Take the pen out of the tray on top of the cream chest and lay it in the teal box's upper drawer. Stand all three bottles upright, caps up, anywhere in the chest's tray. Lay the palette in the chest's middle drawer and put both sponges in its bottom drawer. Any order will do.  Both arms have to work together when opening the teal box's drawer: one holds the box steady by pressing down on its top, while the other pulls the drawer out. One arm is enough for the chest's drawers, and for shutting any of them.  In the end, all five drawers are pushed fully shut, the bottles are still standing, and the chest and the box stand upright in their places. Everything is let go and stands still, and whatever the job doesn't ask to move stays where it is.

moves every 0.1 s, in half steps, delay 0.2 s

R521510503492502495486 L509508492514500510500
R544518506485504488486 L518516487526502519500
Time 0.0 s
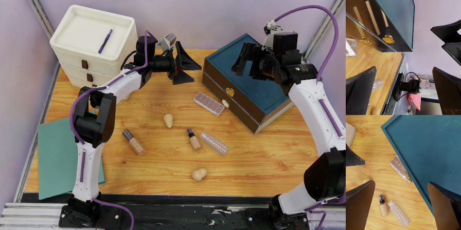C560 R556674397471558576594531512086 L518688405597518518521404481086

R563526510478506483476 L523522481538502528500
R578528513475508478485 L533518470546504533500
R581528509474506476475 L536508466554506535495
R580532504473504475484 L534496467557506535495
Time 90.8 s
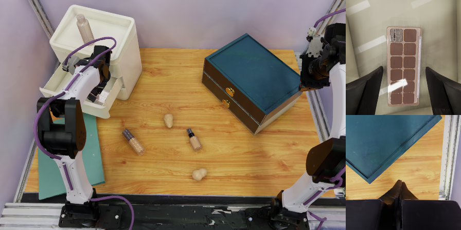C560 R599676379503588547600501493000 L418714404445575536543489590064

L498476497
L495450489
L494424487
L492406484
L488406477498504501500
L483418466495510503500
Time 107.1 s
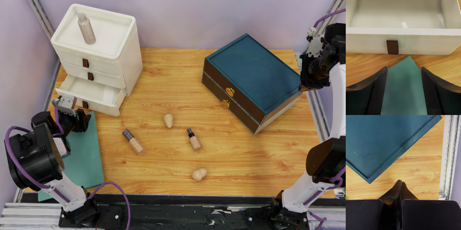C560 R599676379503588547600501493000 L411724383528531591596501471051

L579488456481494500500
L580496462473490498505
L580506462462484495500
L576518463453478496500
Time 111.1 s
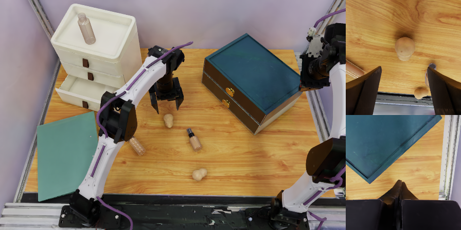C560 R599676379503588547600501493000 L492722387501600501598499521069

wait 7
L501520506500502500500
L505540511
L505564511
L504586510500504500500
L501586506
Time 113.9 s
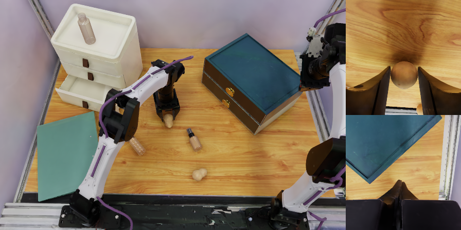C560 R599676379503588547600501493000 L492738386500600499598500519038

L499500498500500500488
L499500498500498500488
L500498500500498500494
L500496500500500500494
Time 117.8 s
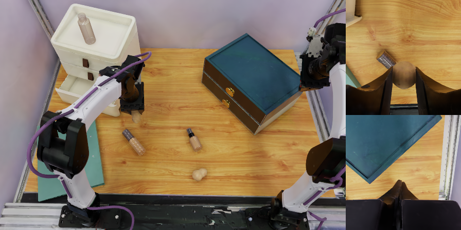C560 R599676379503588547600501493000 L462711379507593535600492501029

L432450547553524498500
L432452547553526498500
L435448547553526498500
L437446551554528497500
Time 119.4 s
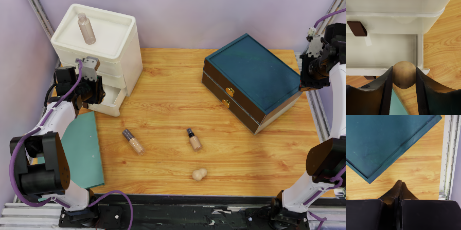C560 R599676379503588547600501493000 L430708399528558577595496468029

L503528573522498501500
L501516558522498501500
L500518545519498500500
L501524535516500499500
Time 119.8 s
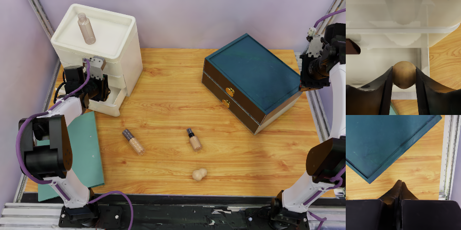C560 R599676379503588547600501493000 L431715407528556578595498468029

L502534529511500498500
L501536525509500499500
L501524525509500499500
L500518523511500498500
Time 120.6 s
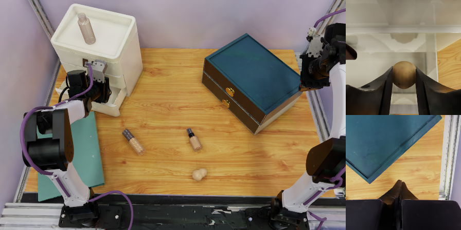C560 R599676379503588547600501493000 L430721409527553581595500468029

L500518519509500499500
L501510521509500499500
L502506522509500499500
L501506521508500497500
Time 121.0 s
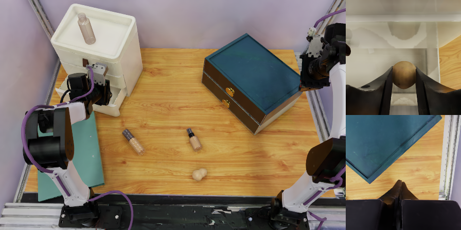C560 R599676379503588547600501493000 L431724408527553580595500468029

L500506519506500499500
L500508519506500499500
L501506516506500499500
L502496515506500499500
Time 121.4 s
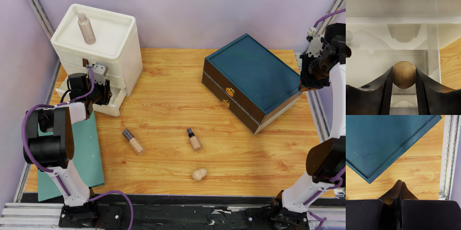C560 R599676379503588547600501493000 L430724409527552581595500468029

L501488513506500499500
L501488509
L500492504
L500494504
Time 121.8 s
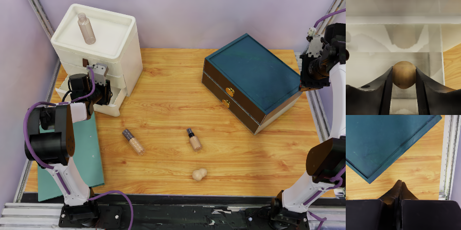C560 R599676379503588547600501493000 L430725410527551582595500468029

L502494503
L501496502
L501496502
L501496502
L501496502
L499496503
L499496503
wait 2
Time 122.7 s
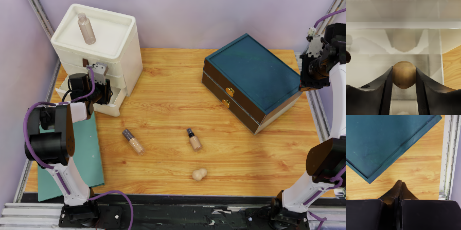C560 R599676379503588547600501493000 L431724411528550582595500468029

L501504497
L501504497
L501504497500500500522
L500504496500500500522
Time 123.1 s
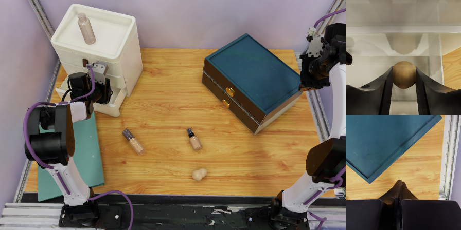C560 R599676379503588547600501493000 L431724411528549582595500468029

L500504496500500500517
L501504497
L501504497
L501504497
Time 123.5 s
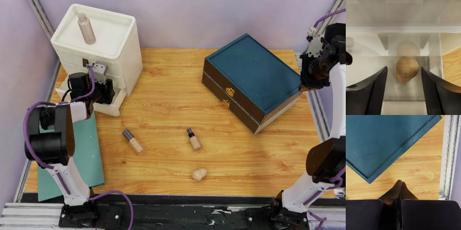C560 R599676379503588547600501493000 L431724411528549582595500468050

L500504496
L503478489
L506454482
L508426479
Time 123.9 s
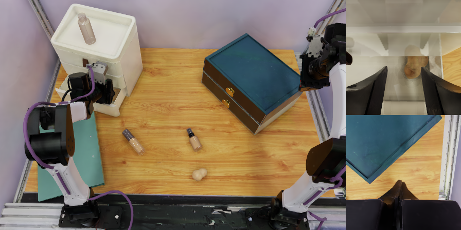C560 R599676379503588547600501493000 L431724411528549582595500468050

L509402476
L516412457
L522434441
L530466423497500499505
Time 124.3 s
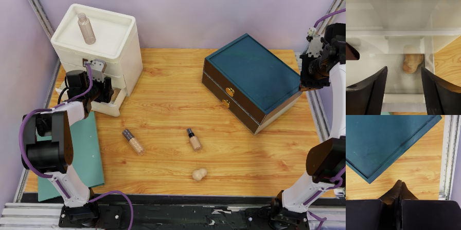C560 R599676379503588547600501493000 L431716409528549583595500468050

L531500406493498500505
L528518400489498502506
L524518403491496501500
L529512409489500502500
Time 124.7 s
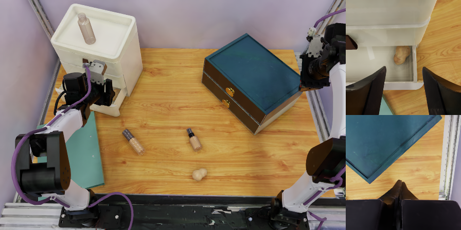C560 R599676379503588547600501493000 L435709398530547583594500466054

L534508415489502502500
L545510420483504503500
L550518417477506505500
L555524419471510506506
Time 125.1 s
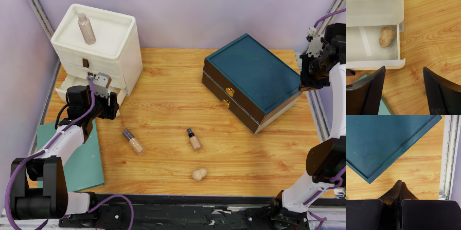C560 R599676379503588547600501493000 L441709386532549581593500464056

L554528417466510509506
L555532419462512512505
L556526423462512514500
L558512434465514515500
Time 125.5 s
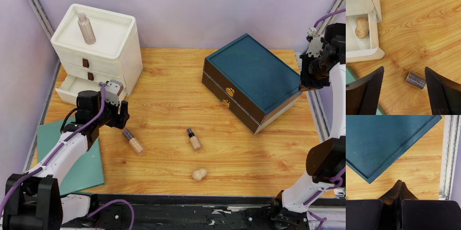C560 R599676379503588547600501493000 L451710375538557573590497456061

L560500441468514517500
L561500443468514517500
L560510441463516520500
L557514441463516523500
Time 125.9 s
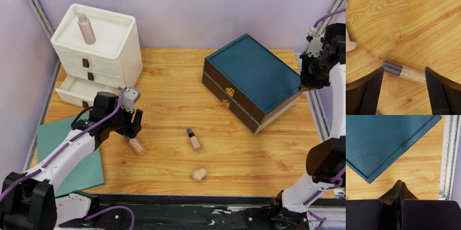C560 R599676379503588547600501493000 L463711365542569558584494446062

L558512443464516525500
L558510443466516528505
L557508441470518531505
L556508442472518534505
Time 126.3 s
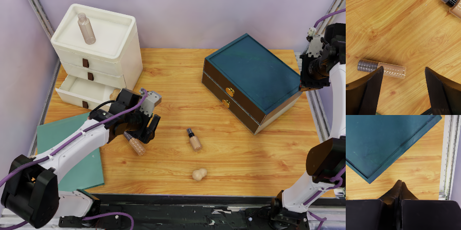C560 R599676379503588547600501493000 L475712358543581541577491436063

L554510443473518536500
L552510444475518536500
L551510445477518538500
L547510443479518539500
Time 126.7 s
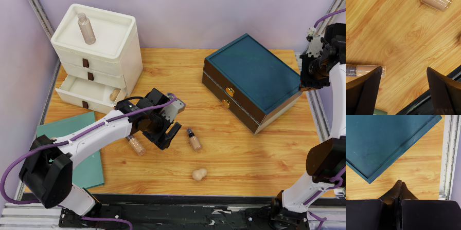C560 R599676379503588547600501493000 L489713351537590524568491428068

L547510443481518538500
L545512444484516538500
L543512445484516538500
L542512446485516537500
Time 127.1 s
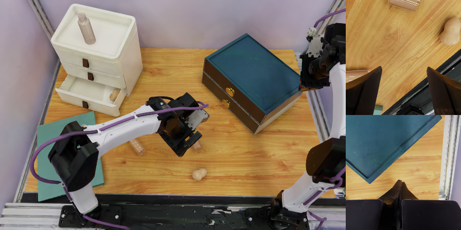C560 R599676379503588547600501493000 L501715343527596511560493420068

L540512447487516536500
L514508458493510530500
L510506463495508529500
L503506467495506526500
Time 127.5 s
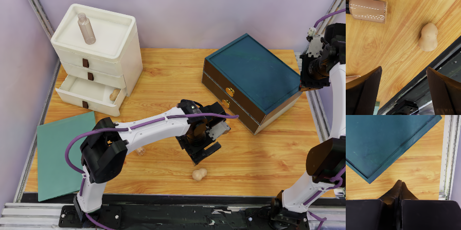C560 R599676379503588547600501493000 L514718337517599503552494415068

L513504471497506525500
L504506476499506522500
L497506476499504522505
L492502479500502519505
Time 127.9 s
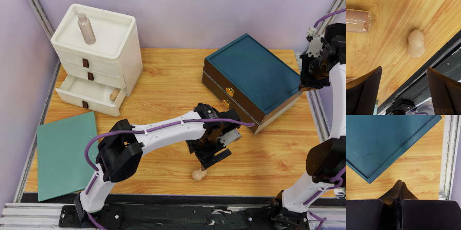C560 R599676379503588547600501493000 L521720333511599500548495412068

L495500484499502517500
L495502484501502516500
L494502483501504516500
L492502484501504516500
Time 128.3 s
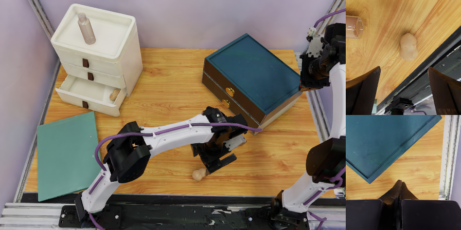C560 R599676379503588547600501493000 L523721331508600499547495412072

L492500484501504516500
L492500486501502516500
L486500490502500515500
L480498491502500515500
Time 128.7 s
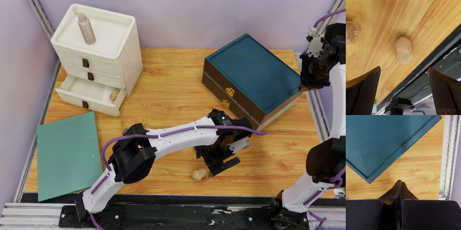C560 R599676379503588547600501493000 L525722329507600498546495411072

L477496493502500515500
L478496495501500513500
L480496494501502513500
L480496494503502512500
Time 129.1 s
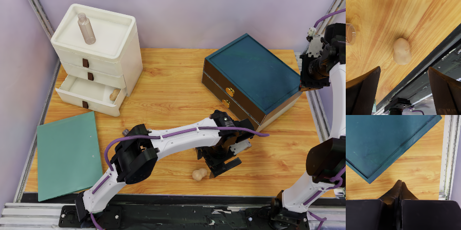C560 R599676379503588547600501493000 L526722329506600498546496411072

L482496494502502511500
L485498495501500509500
L490498499
L496498500
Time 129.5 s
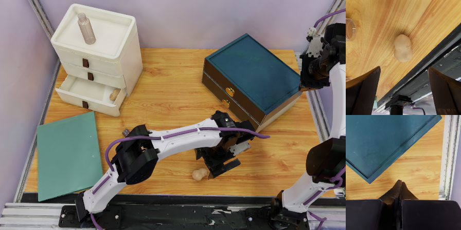C560 R599676379503588547600501493000 L524722328502600499545498411072

hold
hold
hold
hold
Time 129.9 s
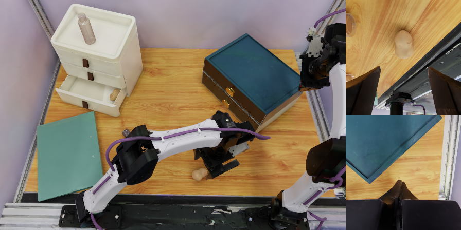C560 R599676379503588547600501493000 L523722328500600499546499411072

L506522501499502498500
L508542502499506498500
L508566502
L506584501
L500580500
L501568502502506499500
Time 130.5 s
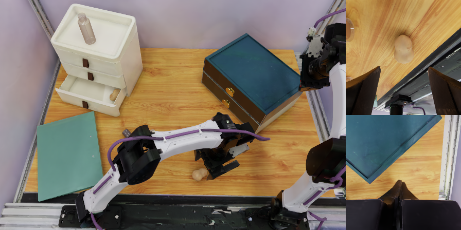C560 R599676379503588547600501493000 L523726328499600499546499411072

L501552502502506496500
L500542500501506494500
L499532498501506497500
L499522498
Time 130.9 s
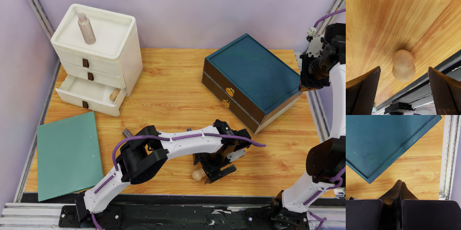C560 R599676379503588547600501493000 L523735328498600498546499411072

L500512500501504497494
L499512498501504497494
L496512498500504500488
L493512497500504500488
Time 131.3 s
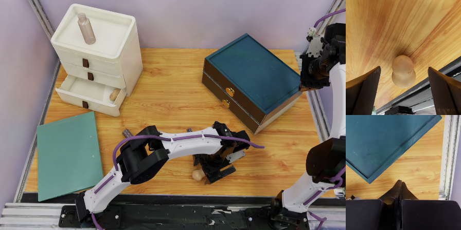C560 R599676379503588547600501493000 L523737328499600499545499411069

L496506498500504500488
L497504499500504500488
L502498499501504497488
L503496501501502497488
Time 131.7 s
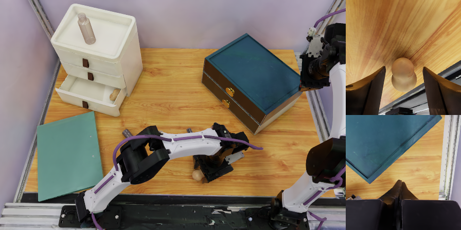C560 R599676379503588547600501493000 L522738328499600499545499411054

L502496499500500500488
L502492499500500500488
L503492501501500497488
L506492501501500497488
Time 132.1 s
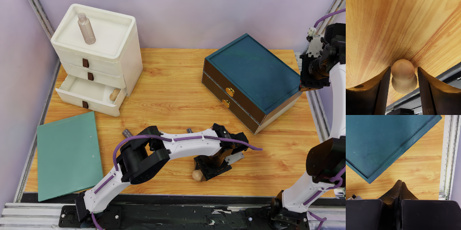C560 R599676379503588547600501493000 L522739328499600499543499410037

L506494501501500497488
L503492501501500497488
L504492502501500497494
L504494502501500497494
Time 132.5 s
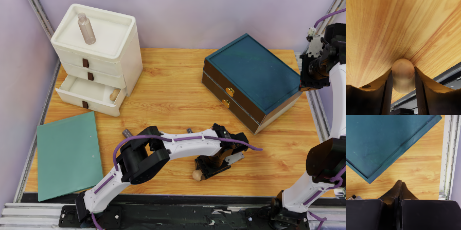C560 R599676379503588547600501493000 L522739327499600499543499410028

L503468501502500499494
L501444502502500499504
L504420502
L501402502
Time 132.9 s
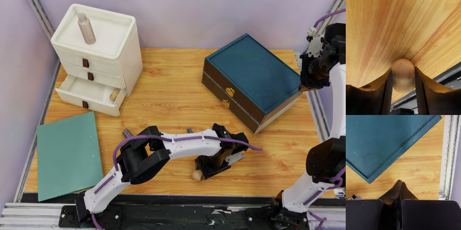C560 R599676379503588547600501493000 L522739328499600499543499410028

L494422499
L488452496
L482480494497500507500
L485492495497500507500
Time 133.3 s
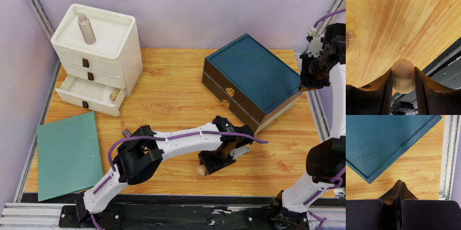C560 R599676379503588547600501493000 L525727329503600500543499410028

L491494496
L493494497
L496494498
L498496501
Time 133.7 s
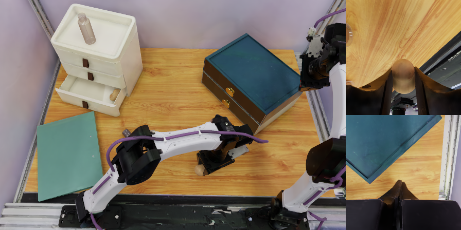C560 R599676379503588547600501493000 L523726328500600499543499410028

hold
hold
hold
hold
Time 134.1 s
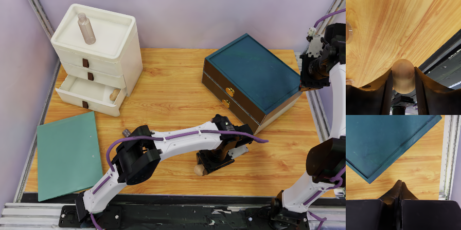C560 R599676379503588547600501493000 L523726328500600499543499410028

L482482504502498499500
L461462510504496495500
L441444515506494494500
L427434519507492493500
L426438529509490492500
L422452530510490496500
L420464526508490497500
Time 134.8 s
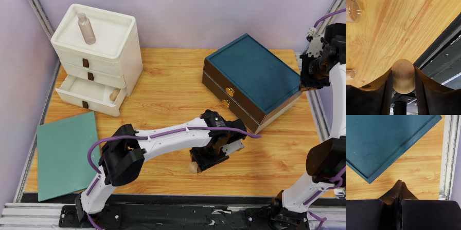C560 R599676379503588547600501493000 L516716328505600502544499410028

L420468526508490497500
L418468527510490496500
L418468532511488495500
L417472530511488495500
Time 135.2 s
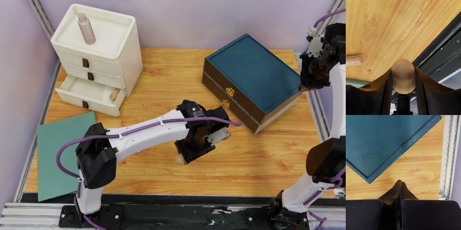C560 R599676379503588547600501493000 L505707332509599507549502413028

L417476530511488495500
L417480533513488494500
L419482536513488494500
L421486540514488492500
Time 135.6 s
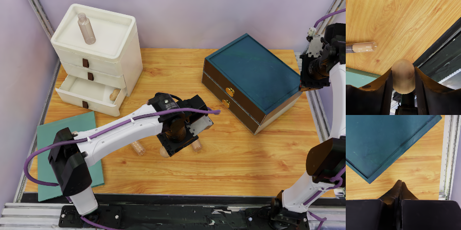C560 R599676379503588547600501493000 L493699336513598513554504416028

L423488543515488491500
L424494545517488489500
L427494545516488488500
L431498548518488487500
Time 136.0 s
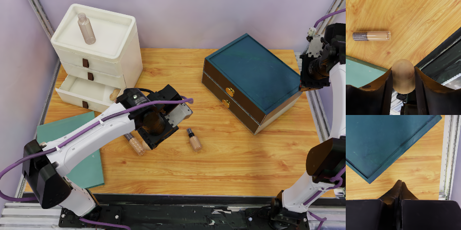C560 R599676379503588547600501493000 L479694340517596521561507421028

L433500551518488487500
L435504550518488484500
L437506553517490482500
L438508555519490481500
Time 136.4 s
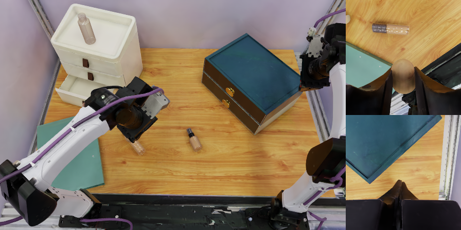C560 R599676379503588547600501493000 L466690346519593532568511428028

L440508559521490480500
L443512559522492479500
L444512561522492479500
L443514564524494478500
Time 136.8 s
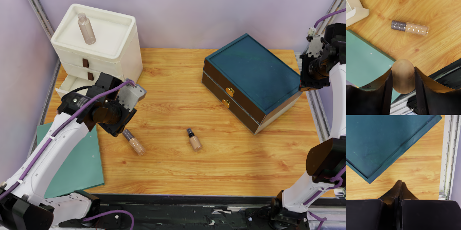C560 R599676379503588547600501493000 L452689351522588542576512436028

L445514567526494477500
L444514570526494477500
L445512571526494477500
L448510575528496478500
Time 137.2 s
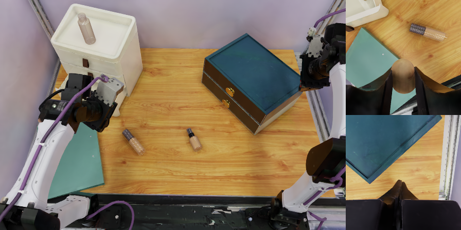C560 R599676379503588547600501493000 L440690358524582552583511445028

L446512576528496478500
L445516579527496479500
L445518581526496477500
L444518584525496480500
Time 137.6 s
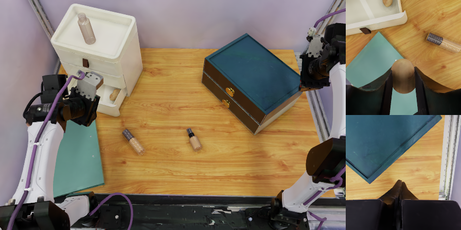C560 R599676379503588547600501493000 L429690365525574563588509454028

L446518583525496480500
L447518585526496481500
L445520586526496481500
L446522588524496482500
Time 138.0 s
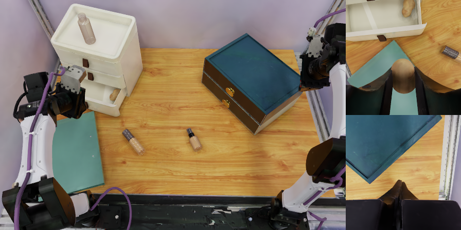C560 R599676379503588547600501493000 L419692374526566571592506461028

L447524589523494481500
L455522594522496482500
L457516597521496485500
L464512605521496489500
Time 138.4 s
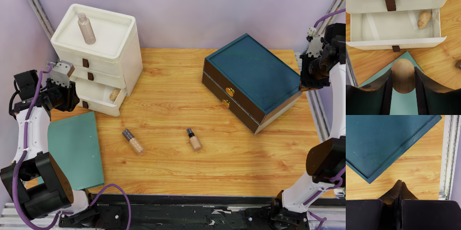C560 R599676379503588547600501493000 L410696384526559576594503465028

L467504610521498492500
L474506610520498495500
L479510610516500495500
L484516607514500496500
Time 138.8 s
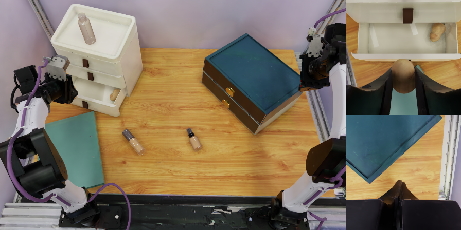C560 R599676379503588547600501493000 L405701396526556579595500468028

L488520606512502497500
L489530601511500498500
L486540596511500498500
L489558573509498499500
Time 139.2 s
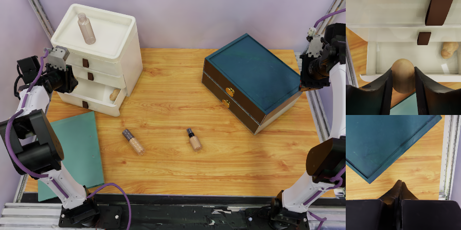C560 R599676379503588547600501493000 L402704410528553580595500468028

L490564553508498497500
L495552534508498497500
L497546525509498499500
L500546519509498499500
